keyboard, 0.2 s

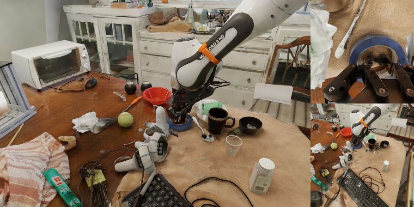R 96 502 692, 0 100 0, -78 0 -63, 38. Camera 523, -1 51 86, 100 2 0

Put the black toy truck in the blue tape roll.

> z15
